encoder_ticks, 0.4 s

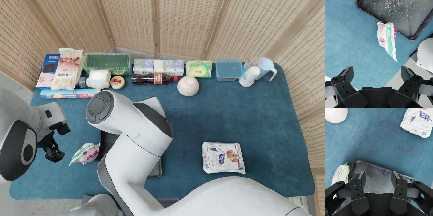R joints 26 -10 24 -139 -13 123 74, 319 49 224, 12 -26 -96, -88 -47 1, 48. L joints 18 -51 2 -167 10 113 21, 238 369 254, -8 12 -99, -78 -62 -1, 85. Camera 166 7 848, 36 2 -93, 7 -100 0
2342,1934,2316,462,1896,3445,2889,48,2253,1463,2072,146,2167,3335,2292,85

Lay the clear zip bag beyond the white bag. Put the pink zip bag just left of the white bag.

2323,1930,2346,443,1872,3622,3111,48,2241,1459,2062,131,2161,3345,2270,85
